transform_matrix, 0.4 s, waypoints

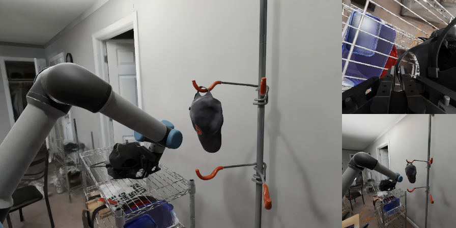R 578 325 50, -25 38 -89, -27 86 44, 8. Camera 133 -517 497, 59 79 -15, 80 -60 -4
matrix: -0.930 -0.267 -0.253 0.578 -0.349 0.859 0.375 0.325 0.117 0.437 -0.892 0.050; gripper: 0.008

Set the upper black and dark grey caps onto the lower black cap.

matrix: -0.930 -0.264 -0.257 0.559 -0.348 0.859 0.376 0.288 0.121 0.439 -0.890 0.047; gripper: 0.000
